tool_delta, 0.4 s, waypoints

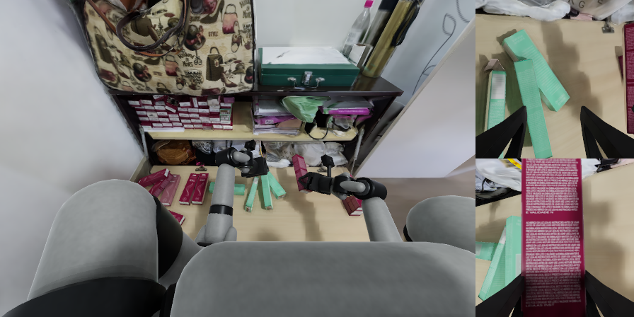R 281 568 417, -40 66 63, 88 48 6, 44. L 104 547 460, 57 72 40, 82 -53 -22, 49. Base. Camera 718, 0 72 70, 100 0 0

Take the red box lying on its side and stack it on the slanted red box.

R515563456479492489494 L469454499526488511494 B500500500
